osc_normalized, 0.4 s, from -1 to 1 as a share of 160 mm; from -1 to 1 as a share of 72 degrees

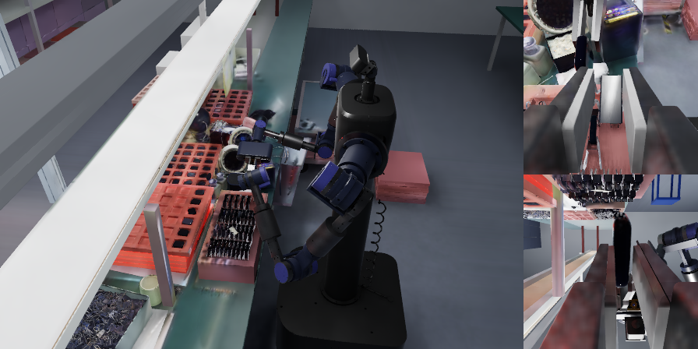R 396 -131 121, 0 97 -26, -100 0 -1, 10. L 372 -43 154, 2 -85 -52, -100 -1 -3, 15. Camera 108 1551 1277, 12 -82 -56, -99 -14 0

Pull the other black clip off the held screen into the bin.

[0.003, 0.001, 0.012, 0.002, -0.267, 0.071, 1.00, 0.011, -0.033, -0.608, 0.001, 0.015, -0.008, 1.00]
